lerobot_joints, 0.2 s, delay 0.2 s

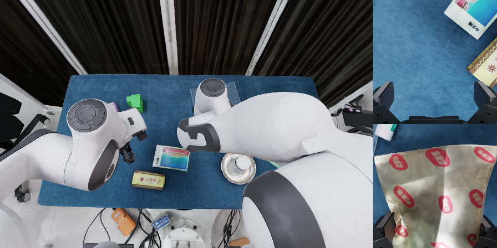R joints 15 24 3 -133 -3 158 33, 498 -84 35, 2 1 -100, -85 -53 -2, 75. L joints 2 -21 -14 -162 1 148 2, 379 186 182, 12 7 -99, -86 -50 -14, 85. Camera 185 -20 861, 37 0 -93, 2 -100 0
{"right_j1.pos": 15.2, "right_j2.pos": 24.1, "right_j3.pos": 3.0, "right_j4.pos": -132.7, "right_j5.pos": -2.9, "right_j6.pos": 157.9, "right_j7.pos": 33.3, "right_grip.pos": 88, "left_j1.pos": 1.5, "left_j2.pos": -20.6, "left_j3.pos": -13.8, "left_j4.pos": -162.2, "left_j5.pos": 1.0, "left_j6.pos": 148.0, "left_j7.pos": 2.1, "left_grip.pos": 100}

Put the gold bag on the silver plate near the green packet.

{"right_j1.pos": 14.6, "right_j2.pos": 13.3, "right_j3.pos": 3.8, "right_j4.pos": -134.1, "right_j5.pos": -1.3, "right_j6.pos": 148.1, "right_j7.pos": 32.2, "right_grip.pos": 88, "left_j1.pos": 1.5, "left_j2.pos": -20.6, "left_j3.pos": -13.8, "left_j4.pos": -162.2, "left_j5.pos": 1.0, "left_j6.pos": 148.0, "left_j7.pos": 2.1, "left_grip.pos": 100}
